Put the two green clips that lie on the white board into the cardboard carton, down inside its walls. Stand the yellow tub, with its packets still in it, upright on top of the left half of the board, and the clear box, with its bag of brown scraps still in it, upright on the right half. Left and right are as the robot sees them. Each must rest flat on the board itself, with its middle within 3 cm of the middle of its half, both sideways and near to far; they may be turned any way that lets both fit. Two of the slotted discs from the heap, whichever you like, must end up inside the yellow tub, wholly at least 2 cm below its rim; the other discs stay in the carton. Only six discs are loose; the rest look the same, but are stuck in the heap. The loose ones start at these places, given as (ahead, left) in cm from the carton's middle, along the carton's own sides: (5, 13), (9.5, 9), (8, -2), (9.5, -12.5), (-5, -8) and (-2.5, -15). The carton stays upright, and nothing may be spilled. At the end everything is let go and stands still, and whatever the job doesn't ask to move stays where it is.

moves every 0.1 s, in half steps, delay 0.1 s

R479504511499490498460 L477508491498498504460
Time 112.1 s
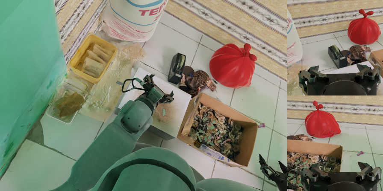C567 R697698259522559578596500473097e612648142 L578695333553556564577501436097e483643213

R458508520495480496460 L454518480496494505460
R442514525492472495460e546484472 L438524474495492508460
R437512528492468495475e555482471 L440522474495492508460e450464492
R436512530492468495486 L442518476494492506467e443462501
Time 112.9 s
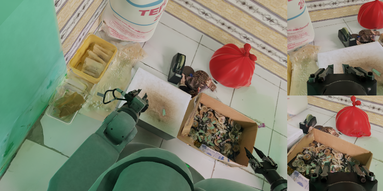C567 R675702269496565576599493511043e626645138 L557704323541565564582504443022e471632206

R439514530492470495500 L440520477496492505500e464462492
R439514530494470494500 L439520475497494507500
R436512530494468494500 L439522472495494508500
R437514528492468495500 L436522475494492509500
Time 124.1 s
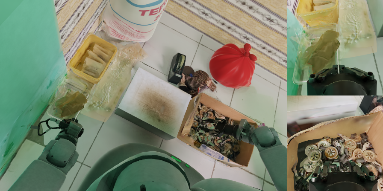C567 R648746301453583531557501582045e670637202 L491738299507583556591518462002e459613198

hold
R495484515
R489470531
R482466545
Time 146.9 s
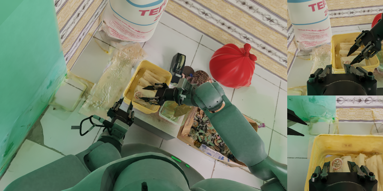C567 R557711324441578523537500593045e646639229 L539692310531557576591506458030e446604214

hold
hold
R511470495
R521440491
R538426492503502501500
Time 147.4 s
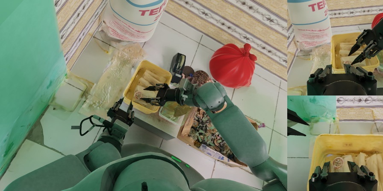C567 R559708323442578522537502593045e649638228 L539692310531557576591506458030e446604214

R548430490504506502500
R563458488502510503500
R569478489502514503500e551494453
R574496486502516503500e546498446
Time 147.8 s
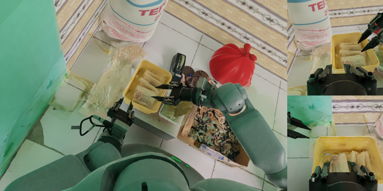C567 R569697321441576527542501591045e658636222 L539692310531557576591506458030e446604214

R573500484504516502500
R573502484502516503500
R571498485502516503500
R573498488502516503500
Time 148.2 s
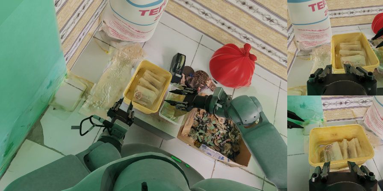C567 R584697318443575535552500585045e666637211 L539692310531557576591506458030e446604214

R571500488502516503500
R573500488502516503500
R571498485502516503500
R575500487504516502500
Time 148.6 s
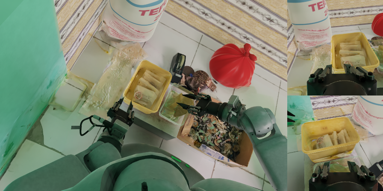C567 R598697316446572542562500579045e670637199 L539692310531557576591506458030e446604214

R572500487502516503500
R573506488501520502500
R574508493501522502500e515490453
R568516494499528503500e506496458
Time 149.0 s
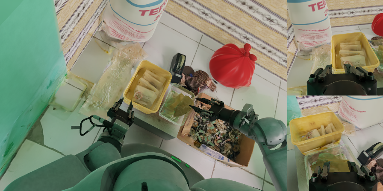C567 R613698314450571550572501570045e673636189 L539692310531557576591506458030e446604214

R571522499497532499500
R559530500494534499500
R558528508496538498500
R550528508497538499500
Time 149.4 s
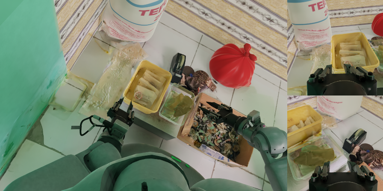C567 R628703314465573559587501550045e671638182 L539692310531557576591506458030e446604214

R546528508496536500500
R550528511496538500500e501500502
R553532509496536498500
R553538504493536497500
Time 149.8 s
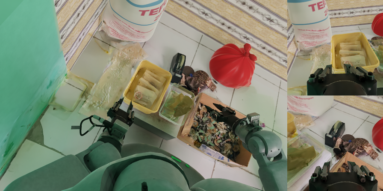C567 R639709316483574565597502523045e667641180 L539692310531557576591506458030e446604214

R548540505494536499500e484512513
R539548508494530499500
R533558510492530503500
R522564512492526503500
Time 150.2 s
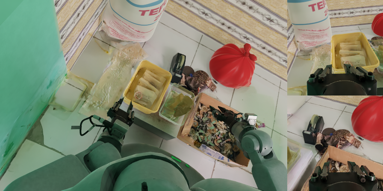C567 R650718317501577564600500498045e664643182 L539692310531557576591506458030e446604214

R513566513492520503500e484510541
R502544506494510502500e509494532
R506536506494506499500
R506540506496508500500
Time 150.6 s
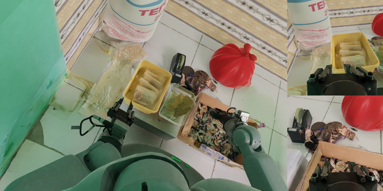C567 R653729320508580559599501485045e660646188 L539692310531557576591506458030e446604214

R506542506496510500500
R502526506497506502500e507494526
R500520507498504501500e516488525
R508520505498504497500
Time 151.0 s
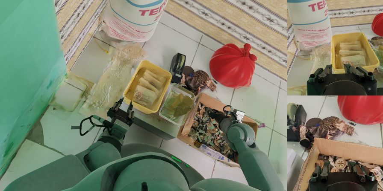C567 R654735321511581557598502479045e659646193 L539692310531557576591506458030e446604214

R502524499
R496516505498502501500
R499514506498504501500e510490520
R499512506e514488522
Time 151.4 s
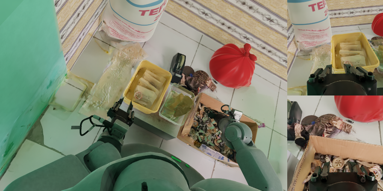C567 R655739321513582555597501476045e659646196 L539692310531557576591506458030e446604214

R504514502497500499500
R505516497
R499506503
R495500503
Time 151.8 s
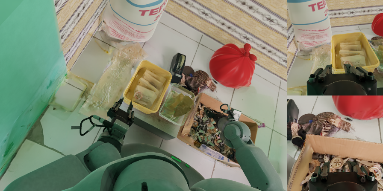C567 R656742321513583554597501475045e660644198 L539692310531557576591506458030e446604214

R495498503
R495498503
R495498503
R497498502
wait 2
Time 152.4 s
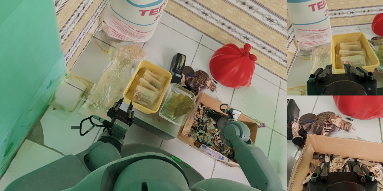C567 R656742321513583554597501475045e660644199 L539692310531557576591506458030e446604214

hold
R501514509
R503530515
R503534508
R503528501
R502522499
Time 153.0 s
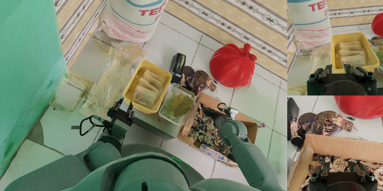C567 R656746324513583555597501475045e658645202 L539692310531557576591506458030e446604214

R502518499e506492517
R501516497e508490516
R507514496
R505512492497502499460
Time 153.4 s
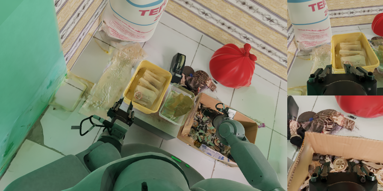C567 R655749324513583555597501475045e659644205 L539692310531557576591506458030e446604214

R503504498499502498460
R499504498500502500464
R502504496500500500464
R501504494497500499464
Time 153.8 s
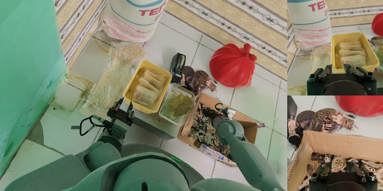C567 R656749324513583555597501475037e659644205 L539692310531557576591506458030e446604214

R503496493
R502486496
R502466499
R502452499e530484488
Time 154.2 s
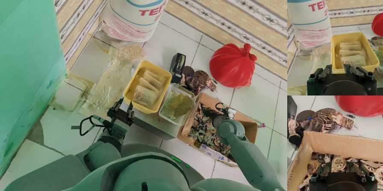C567 R656748324514583553597500475037e659643204 L539692310531557576591506458030e446604214

R501466502e525486494
R502486503
hold
hold
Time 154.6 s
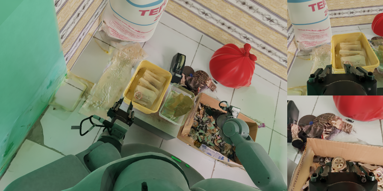C567 R656742324514583554597501475037e663641203 L539692310531557576591506458030e446604214

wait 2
R496468493504492500490
R492434488509484499490
R494410483511480498490
R490400480511476498490
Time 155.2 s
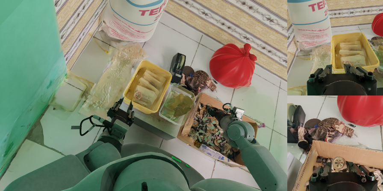C567 R655734322510581558598501482037e668639198 L539692310531557576591506458030e446604214

R480404484512472500490
R477410486512468500490e566438469
R464434488507466500490e558438486
R456452488506462498490
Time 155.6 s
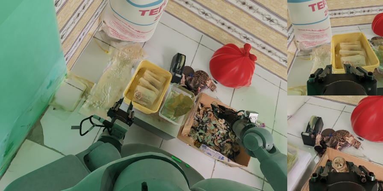C567 R649715319497576564600502503037e680629190 L539692310531557576591506458030e446604214

R447466489506462501490
R450468489504462502490
R451466494506462501490
R451466494506464501490
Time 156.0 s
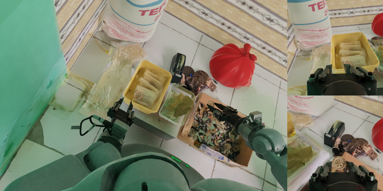C567 R638707317477574563595503531037e687620191 L539692310531557576591506458030e446604214

R449468490504462500490e522460524
R448466493506462501490e520460527
R446470494504464500490
R443476496502466499490
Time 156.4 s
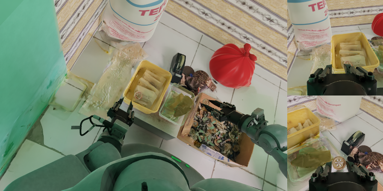C567 R627700316459571557583502556037e690614195 L539692310531557576591506458030e446604214

R434480505502470499490
R431486511502474499490
R427494512499478498490
R427496516499482498490
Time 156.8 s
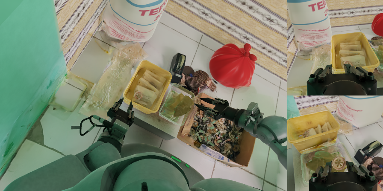C567 R614697316449571548569501572037e690611203 L539692310531557576591506458030e446604214

R424496515499482498490
R426500514498484497490
R426498519500484496490
R424498515498484497490
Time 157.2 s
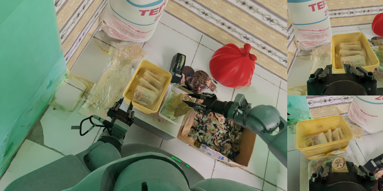C567 R600696319445573541561501580037e685613214 L539692310531557576591506458030e446604214

R425498517498484497490
R425500517498484497490
R425500517498484497490
R427498516500484496490
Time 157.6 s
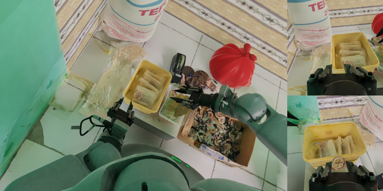C567 R586696321443575533551501586037e679613226 L539692310531557576591506458030e446604214

R427500516500484496490
R424500515498484497490e454484565
R430512517498486497490e450488563
R434524516501488497490
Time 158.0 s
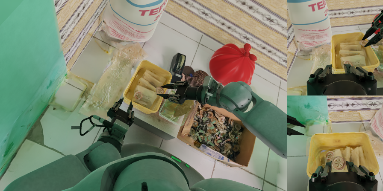C567 R571697324442577526542501591037e670612237 L539692310531557576591506458030e446604214

R447546513499492498490
R454558510497494499490
R469562508
R478558507
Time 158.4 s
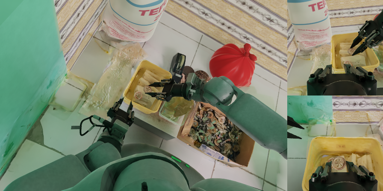C567 R562706327441578523537501593037e660615244 L539692310531557576591506458030e446604214

R489534505500500500514
R497512502500500500510
R499500503502500499508
hold
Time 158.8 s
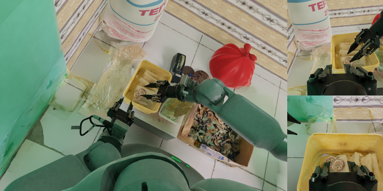C567 R560712327441578522537501593045e656617245 L539692310531557576591506458030e446604214

hold
hold
hold
R506472498
R514446496
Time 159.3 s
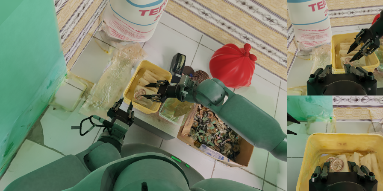C567 R560711327442578522537501593046e657617245 L539692310531557576591506458030e446604214

R526428493
R536428486
R544444479
R550458477
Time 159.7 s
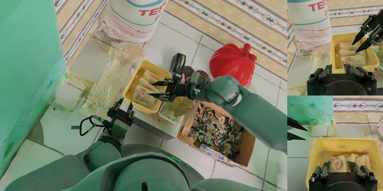C567 R565698325442578523537501593046e665611243 L539692310531557576591506458030e446604214

R549476476
R543482482
R532488484
R522490490
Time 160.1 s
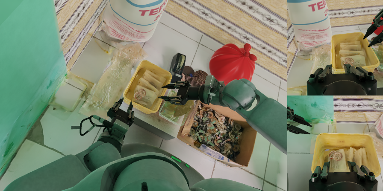C567 R574693321442578522537501593046e673607238 L539692310531557576591506458030e446604214

R518492491e517478496
R516492492e515476497
R519496493
R516498492
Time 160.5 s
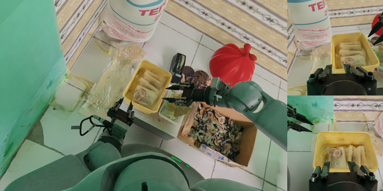C567 R577692319441578523537501593046e677604236 L539692310531557576591506458030e446604214

R515496493
R515496493
R513494494e512478500
R509496496e507480503
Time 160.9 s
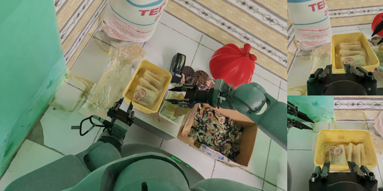C567 R580691318441578523537501593046e678603235 L539692310531557576591506458030e446604214

R506500498
R501502497
hold
hold
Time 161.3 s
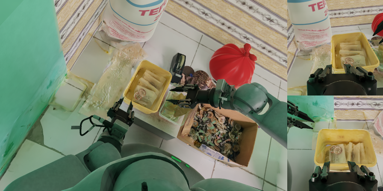C567 R581691317442578523537501593046e679601235 L539692310531557576591506458030e446604214

hold
hold
hold
hold
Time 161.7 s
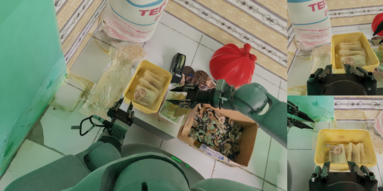C567 R581691317442578523537501593046e679601235 L539692310531557576591506458030e446604214

hold
hold
hold
hold
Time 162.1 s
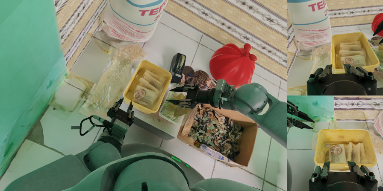C567 R581691317442578523537501593046e679601235 L539692310531557576591506458030e446604214

hold
hold
hold
hold
